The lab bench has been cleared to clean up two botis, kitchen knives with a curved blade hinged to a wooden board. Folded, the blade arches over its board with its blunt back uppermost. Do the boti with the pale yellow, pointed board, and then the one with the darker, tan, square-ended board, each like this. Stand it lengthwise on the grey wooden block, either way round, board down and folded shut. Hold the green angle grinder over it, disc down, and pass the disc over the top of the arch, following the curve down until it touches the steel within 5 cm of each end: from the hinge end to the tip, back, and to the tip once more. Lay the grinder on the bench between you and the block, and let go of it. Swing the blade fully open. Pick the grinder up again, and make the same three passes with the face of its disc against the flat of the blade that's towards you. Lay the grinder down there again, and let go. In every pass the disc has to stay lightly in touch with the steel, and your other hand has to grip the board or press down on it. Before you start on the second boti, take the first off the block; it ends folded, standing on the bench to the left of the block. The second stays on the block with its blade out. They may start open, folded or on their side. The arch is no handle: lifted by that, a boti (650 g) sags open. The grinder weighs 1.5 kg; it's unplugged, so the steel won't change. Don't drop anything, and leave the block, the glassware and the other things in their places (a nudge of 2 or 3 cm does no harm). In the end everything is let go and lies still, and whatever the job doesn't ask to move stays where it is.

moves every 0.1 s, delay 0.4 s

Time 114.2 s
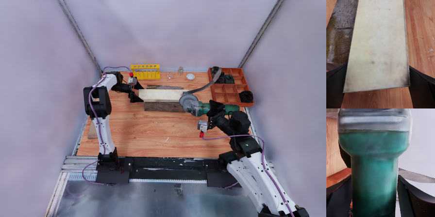C561 R561655341447528580490404526063 L467685382596529498498501400084

R510462514537499493490
R513465511534501493490
R514466507531504494490
R512466503528505495490
R508466500525505495490
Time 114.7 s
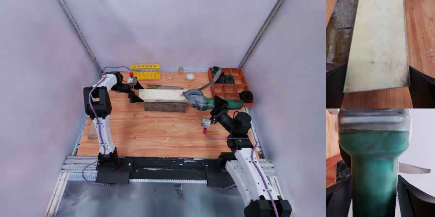C561 R567655350447510584484401502063 L467685382596529498498501400084

R507470500523505496490
R509477501520506497490
R511483502517507498490
R512486500515508498490
R512485497514509498490
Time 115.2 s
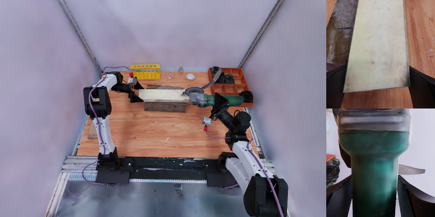C561 R568654354444501583482402489063 L467685382596529498498501400084

R513483496514509498490
R513482496514509498490
R513483496514510498490
R513483496514510499490
R514483496513510499490
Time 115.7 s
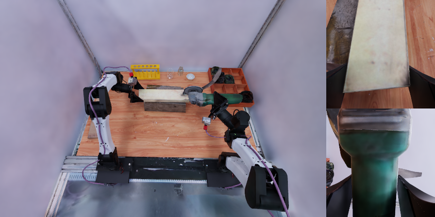C561 R567654356442498581481403485063 L467685382596529498498501400084

R514479498513509499490
R511471499515507499490
R507466499516505499490
R505465498516503499490
R502465497516501499490
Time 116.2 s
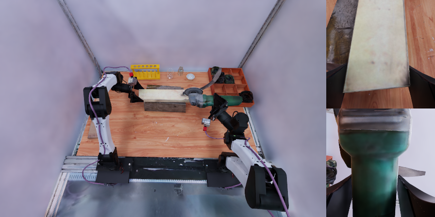C561 R568657355444499583480403486063 L467685382596529498498501400084

R499466496516500499490
R498465495516499498490
R497465495516499498490
R497464495516499498490
R497464495516499498490
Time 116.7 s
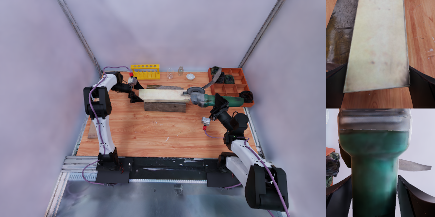C561 R571658356450500586479403488063 L467685382596529498498501400084

R495465498517500499490
R494466501518501500490
R493466505519502501490
R492466506520503501490
R496460505521503502490
R500451504523503502490
R503443504525503502490
R503440503526502502490
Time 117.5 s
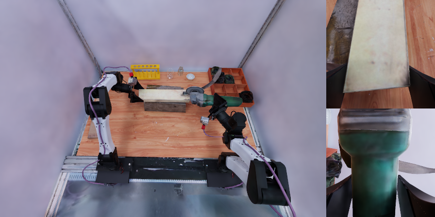C561 R570661358450502587479403490063 L467685382596529498498501400084

R504441503525500501490
R505442503524498501490
R507442503523497500490
R506441502523497500490
R505443503522496500490
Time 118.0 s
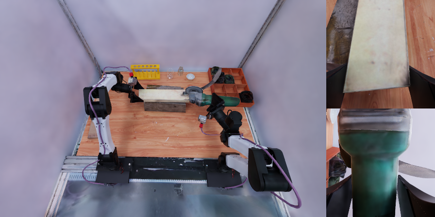C561 R570664361453503588479403492063 L467685382596529498498501400084

R505446504521496500490
R506449505520495499490
R507452505519495499490
R506453504518495499490
R506455505518495499490
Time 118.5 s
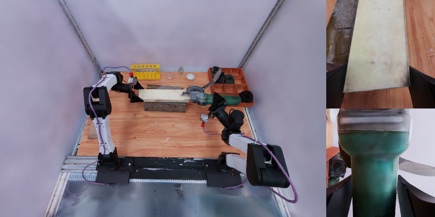C561 R572664362452503588479402492063 L467685382596529498498501400084

R506457505517495498490
R507459506516495498490
R507460506515495498490
R508461506515495498490
R508463506514495498490
